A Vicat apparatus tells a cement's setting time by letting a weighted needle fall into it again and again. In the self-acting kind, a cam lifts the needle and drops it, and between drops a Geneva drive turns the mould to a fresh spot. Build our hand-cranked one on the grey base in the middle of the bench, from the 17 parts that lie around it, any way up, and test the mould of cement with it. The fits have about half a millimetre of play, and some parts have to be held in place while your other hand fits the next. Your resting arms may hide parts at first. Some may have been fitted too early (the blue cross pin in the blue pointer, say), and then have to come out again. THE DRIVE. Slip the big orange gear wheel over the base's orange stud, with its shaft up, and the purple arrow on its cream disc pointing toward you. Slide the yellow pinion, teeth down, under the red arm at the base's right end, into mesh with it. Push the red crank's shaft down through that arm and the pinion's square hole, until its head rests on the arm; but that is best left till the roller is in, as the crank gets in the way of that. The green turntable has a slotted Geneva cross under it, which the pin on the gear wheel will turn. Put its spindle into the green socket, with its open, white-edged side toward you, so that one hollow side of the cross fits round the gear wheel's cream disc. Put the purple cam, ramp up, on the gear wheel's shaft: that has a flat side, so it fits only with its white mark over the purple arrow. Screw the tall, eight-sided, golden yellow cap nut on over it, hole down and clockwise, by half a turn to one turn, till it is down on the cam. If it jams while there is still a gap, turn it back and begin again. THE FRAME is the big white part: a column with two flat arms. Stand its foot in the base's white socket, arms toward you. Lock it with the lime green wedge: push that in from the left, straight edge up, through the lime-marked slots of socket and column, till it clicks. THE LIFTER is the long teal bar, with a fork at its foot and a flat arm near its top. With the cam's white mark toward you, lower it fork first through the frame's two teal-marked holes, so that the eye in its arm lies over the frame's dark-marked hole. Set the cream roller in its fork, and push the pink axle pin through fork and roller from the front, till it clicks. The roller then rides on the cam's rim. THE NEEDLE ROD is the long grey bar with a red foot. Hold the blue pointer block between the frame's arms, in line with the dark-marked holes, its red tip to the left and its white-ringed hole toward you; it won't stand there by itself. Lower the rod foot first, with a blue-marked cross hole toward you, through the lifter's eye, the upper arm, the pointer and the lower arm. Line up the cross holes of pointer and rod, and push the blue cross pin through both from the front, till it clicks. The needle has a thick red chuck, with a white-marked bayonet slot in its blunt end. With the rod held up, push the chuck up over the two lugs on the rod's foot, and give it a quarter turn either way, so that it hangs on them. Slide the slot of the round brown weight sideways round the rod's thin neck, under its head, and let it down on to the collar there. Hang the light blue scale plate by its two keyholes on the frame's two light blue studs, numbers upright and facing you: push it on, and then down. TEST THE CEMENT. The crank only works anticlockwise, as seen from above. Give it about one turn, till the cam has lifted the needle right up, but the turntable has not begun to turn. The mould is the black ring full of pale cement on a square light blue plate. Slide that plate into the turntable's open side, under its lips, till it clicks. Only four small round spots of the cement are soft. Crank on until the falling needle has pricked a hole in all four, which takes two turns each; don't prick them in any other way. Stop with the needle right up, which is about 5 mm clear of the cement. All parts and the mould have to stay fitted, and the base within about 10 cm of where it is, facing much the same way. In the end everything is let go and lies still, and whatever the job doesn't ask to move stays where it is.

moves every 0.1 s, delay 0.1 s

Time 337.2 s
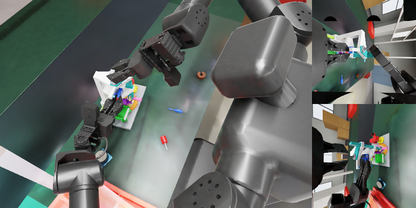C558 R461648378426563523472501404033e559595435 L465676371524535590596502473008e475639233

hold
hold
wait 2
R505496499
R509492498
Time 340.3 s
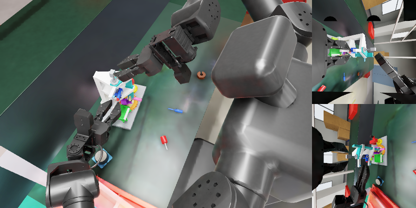C558 R469642376426563523472501404035e562593436 L463673362524535590596502473023e477635226

hold
hold
R513508501499500497500 L505500489497497500540
R526516501498500495500 L509501478494494500540
R531521502498500493500 L512501473492494500540
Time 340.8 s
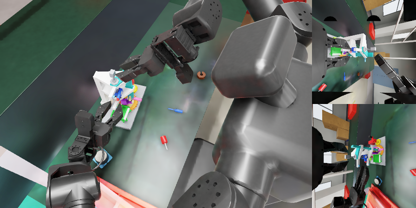C558 R474644376428565522472501404035e565593437 L464673358520539590598501478051e478632222

R520515501499500495500 L510500484495497500540
R519513501499499496500 L509500485495496500540
R526518501499499494500 L510502478493494500534
R532522502498500492500 L512501473492494501520
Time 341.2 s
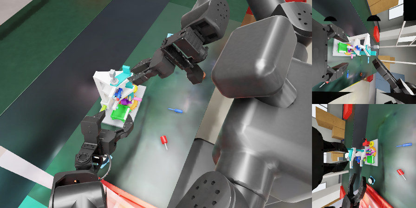C558 R483650376433571520473501404035e571595439 L467673350513547587599499485098e481625214

R520514501499500495500 L509500484495496500509
R520514501499500496500 L509500484495496500500
R526519501498499494500 L510501478493494500500
R532523502498499492500 L512501473492493501500
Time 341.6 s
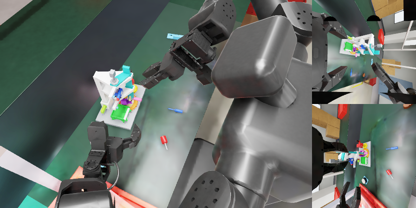C558 R493657377438577518473501404035e576597440 L471673341507555583600498493108e485617207

R519514502499500495500 L509500485496497501500
R518516500499500495500 L509500484495497500500
R523522501498500494500 L509501477493494500500
R528527501498500493500 L511500473492493501500
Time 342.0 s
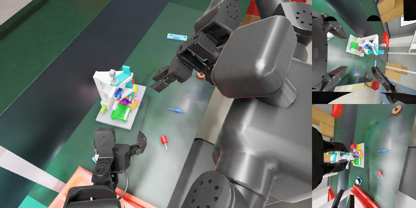C558 R502664377444582516474501404035e583599441 L475674333500562579600498501108e490609202

R527529501498500493500 L512500474492493500500
R526530500498499492500 L513500474492494500500
R526531501498499492500 L512500474492494501500
R515519501499500495500 L507500485495496501500
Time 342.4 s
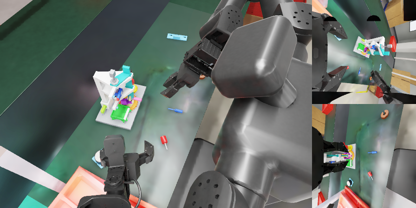C558 R512675377453587513475501403035e589603441 L480674322493571570599498512108e496600197

R516520501499500495500 L502499496
R520525501498500494500
R525531501498500492500
R515519501499500495500
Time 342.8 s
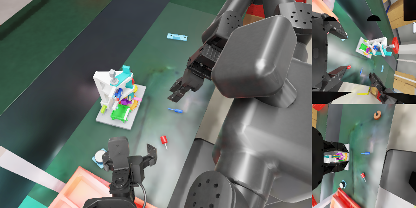C558 R519684378459591511475501403035e593605441 L480674321492571570599499513108e498597196

R516520501499500495500e509509499
R520525502498500494500e512511498
R525531501497500492500
R515519501499500495500
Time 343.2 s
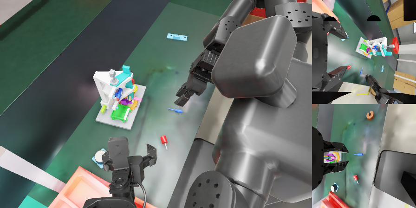C558 R526693378467594509475500403035e596608440 L480674321492571569599499513108e498597196

R514518501499500496500 Le499495501
R515521501499500496500 Le499495501
R517523502499500495500
R514519500499499495500
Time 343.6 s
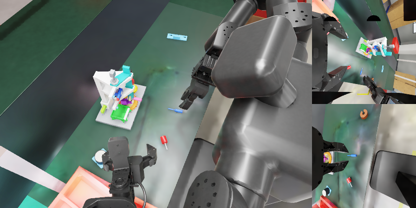C558 R532700378472596507475500403035e598610440 L480674321492572569599499513108e498596197

R509512501500500497500
R504511500
R501511500
R501511499499499499500
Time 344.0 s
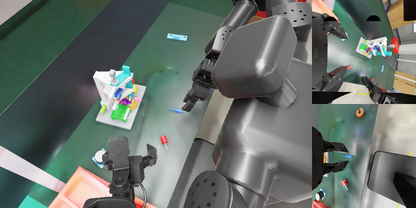C558 R534704379474596507475500403035e598611440 L480674321492572569599499513108e498596197

R500509500
R500509500
R501509500
R501509499
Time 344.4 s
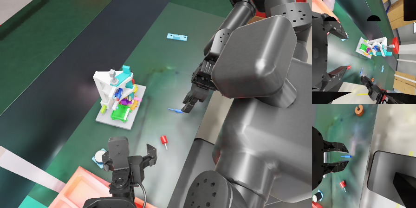C558 R534708379474596506475500403035e597612440 L480674321492572569599499513108e498596197

R500507500
R500504499
hold
hold
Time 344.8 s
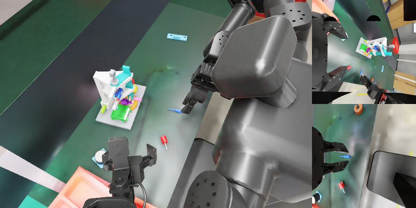C558 R534710379475596506475500403035e596613440 L480674321492572569599499513108e498596197

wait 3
R499507500500500499500
R499512501
R499513501
R499511500
R499508500
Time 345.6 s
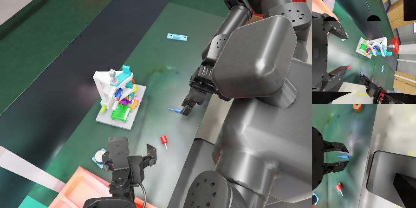C558 R533714379475597506475500403035e594614440 L480674321492572569599499513108e498596197

R499507500
R499507500
R499507500
R499507500
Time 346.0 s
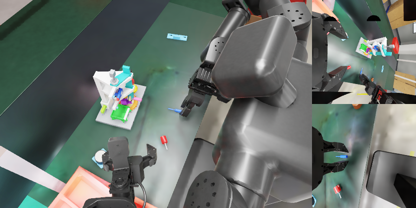C558 R532717379475597506475500403035e593616439 L480674321492572569599499513108e498596197

R499505500
hold
hold
hold
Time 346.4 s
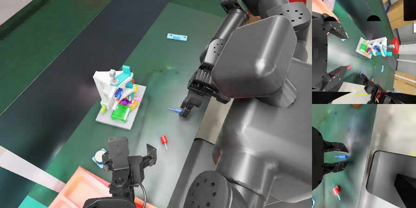C558 R532718379475597506475500403035e592616439 L480674321492572569599499513108e498596197

hold
R500500500500500500464
R500500500500500500464
R500500500500500500474
R500500500500500500488
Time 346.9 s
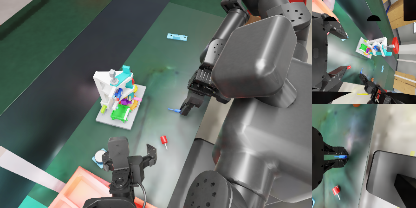C558 R532718379475597506475500403012e593616439 L480674321492572569599499513108e498596197

R500500500500500500488
R500500500500500500488
R500490500
R500480500
R498474501
R498473502
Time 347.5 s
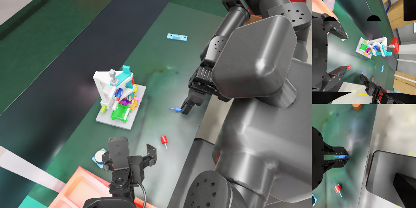C558 R533712379476597506476500403012e594614440 L480674321492572569599499513108e498596197

R498483502
R497493502
R499499501
hold
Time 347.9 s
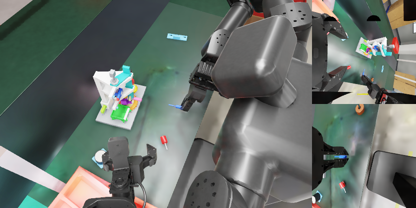C558 R532708379475597506476500403012e596611440 L480674321492572569599499513108e498596197

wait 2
R485487498493500502490
R471476494485500504490
R460470499484502506490
R461470500485502505490
R462470499484501505490
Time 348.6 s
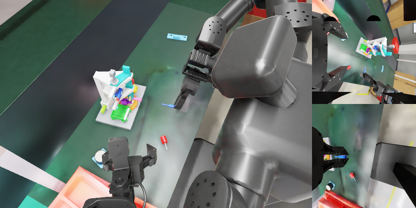C558 R520698375471594483476476406012e597608440 L480674321492572569599499513108e498596197

R462470498484501506490
R462471498484502506490
R463471496484501505490
R464471496484501505490
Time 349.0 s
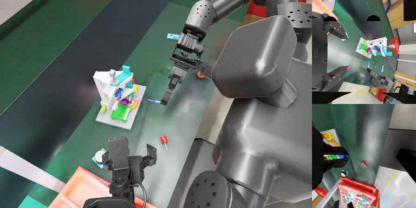C558 R506686372464585460477451416012e594605441 L480674321492572569599499513108e498596197

R463471496484501505490
R465475497485500504490
R466477497487500504490
R477488500493501502490
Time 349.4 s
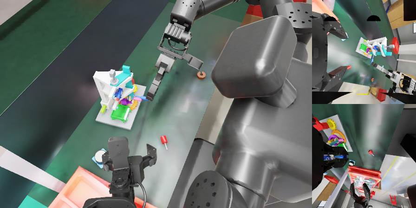C558 R491675370459571443481432429012e588605441 L480674321492572569599499513108e498596197

R487498502
R493501501
R493501500499499500490e494506499
R493501500e494507499
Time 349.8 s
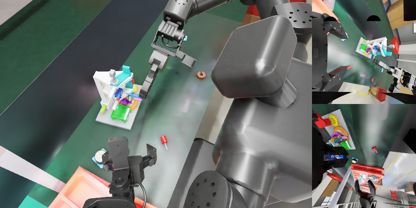C558 R487675371459570442481431431012e584606441 L480674321492572569599499513108e498596197

R493503501
R496502501
hold
hold
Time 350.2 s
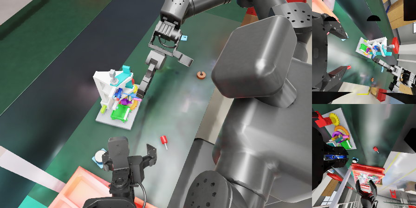C558 R485675371459570441481430431012e582607441 L480674321492572569599499513108e498596197

hold
R497500499500501501490
R494501500500503501490
R495501500
R497500501
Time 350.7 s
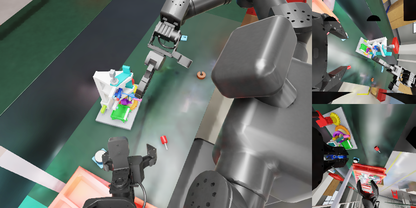C558 R484675371457569442480430431012e582607440 L480674321492572569599499513108e498596197

R496500501
R495500501
R497499501
R498500501
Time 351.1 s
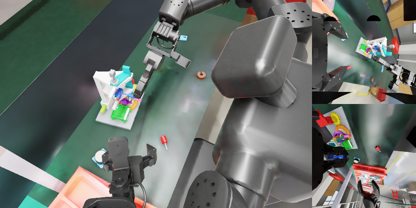C558 R482675371457569442480430431012e581607440 L480674321492572569599499513108e498596197

hold
hold
R498499502
R496498502
R495498502
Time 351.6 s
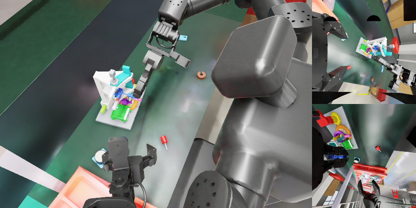C558 R482675372457569442480430431012e580607440 L480674321492572569599499513108e498596197

R495498501
R494498502
R492498503
R494498502
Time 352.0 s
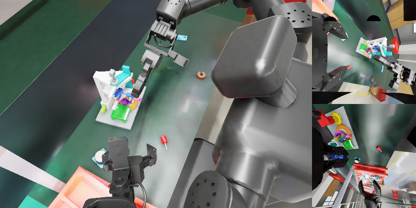C558 R480675372457569442480430431012e579607440 L480674321492572569599499513108e498596197

R496498502
R496498502
R496498502
R496498502
R496498502
R496498502
R496498502
R496498502
R496498502
R496498502
R496498502
R496498502
R499498501
R502498500
